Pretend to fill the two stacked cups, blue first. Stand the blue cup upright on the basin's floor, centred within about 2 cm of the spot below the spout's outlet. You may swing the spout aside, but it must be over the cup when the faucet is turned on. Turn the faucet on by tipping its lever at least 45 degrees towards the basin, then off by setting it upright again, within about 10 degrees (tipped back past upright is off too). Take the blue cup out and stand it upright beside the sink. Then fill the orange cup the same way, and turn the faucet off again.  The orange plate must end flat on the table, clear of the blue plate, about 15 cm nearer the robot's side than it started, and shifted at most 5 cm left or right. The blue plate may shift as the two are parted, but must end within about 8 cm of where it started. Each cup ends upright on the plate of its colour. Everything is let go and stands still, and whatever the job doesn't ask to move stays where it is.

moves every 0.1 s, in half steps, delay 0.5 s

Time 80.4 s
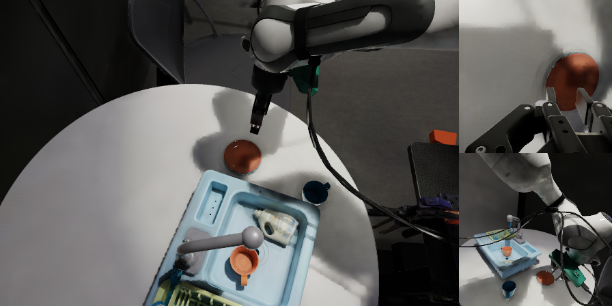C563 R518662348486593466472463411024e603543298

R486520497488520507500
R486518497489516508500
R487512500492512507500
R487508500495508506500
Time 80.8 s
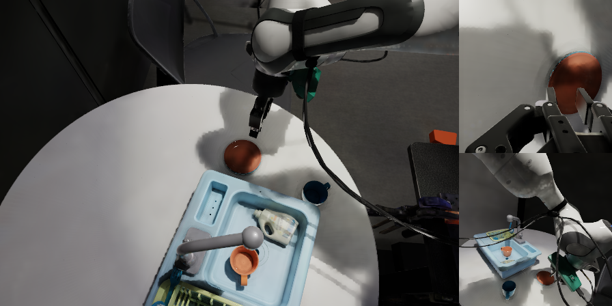C563 R518666347484591462463459416024e603545299

R485504499495508506500
R485502499495506506500
R486502497496506507500
R491504500496506507500
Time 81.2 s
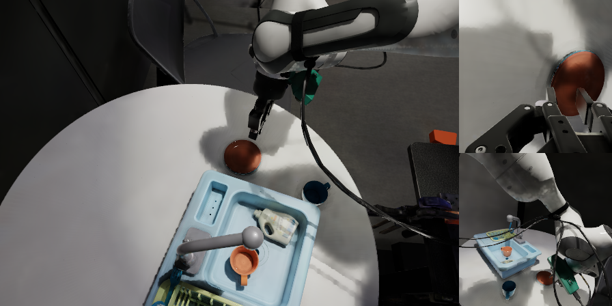C563 R518668347481590460459456420024e603547300

R496504500497504505500
hold
hold
hold
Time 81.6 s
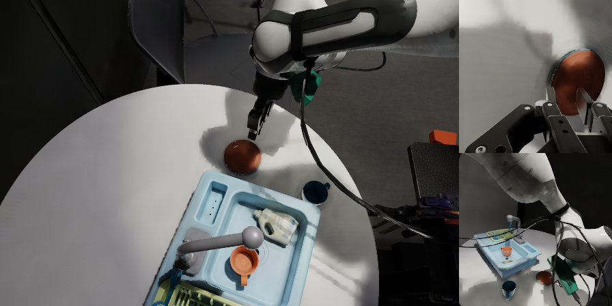C563 R517668347480589460457455421024e603547301

hold
hold
hold
hold
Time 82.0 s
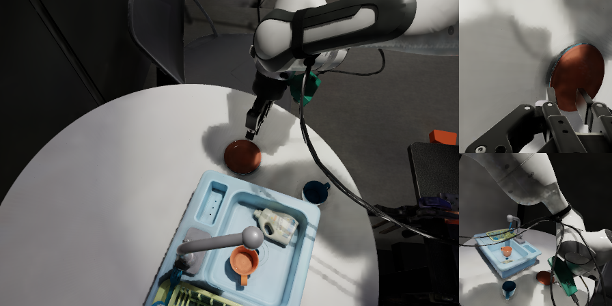C563 R516669347477588459456453423024e603547302

hold
hold
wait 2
R501496498
R500496500
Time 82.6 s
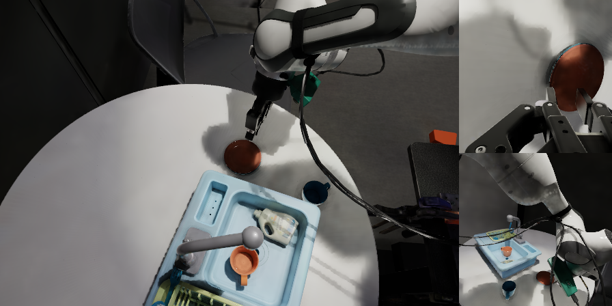C563 R516669347477588459457453423024e603548302

R500510500
R498522499
R498526499
R496532498
R494534499
R491534500
R490534502
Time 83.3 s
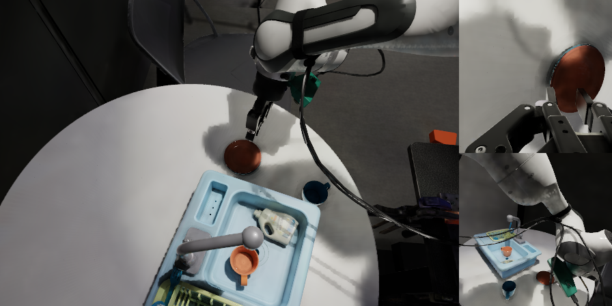C563 R516669347477588459457453423024e603548302

R490530502
R489526504
R488524505
R488524505
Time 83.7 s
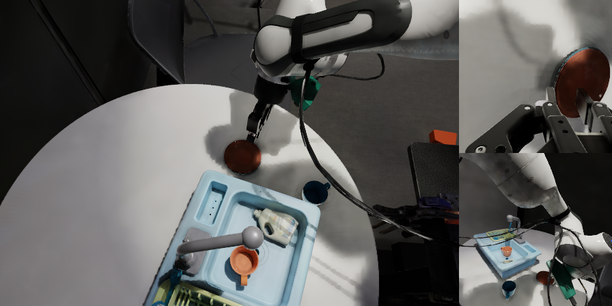C563 R516672346477588459457453423024e603548302

R487520505
R486518506
R486514506
R486512506
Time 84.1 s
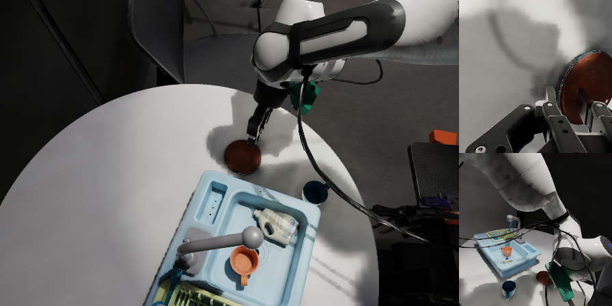C563 R517675346477588459457453423024e602550302

R486512506
R486512506
R488512507
R490508506
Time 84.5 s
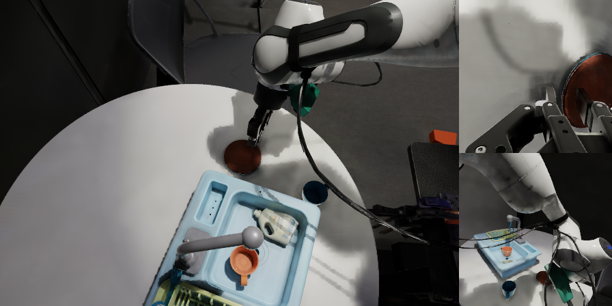C563 R517676346477588459457453423024e602550303

R494506504
R499506502
R503506499
R503506499
R505506498
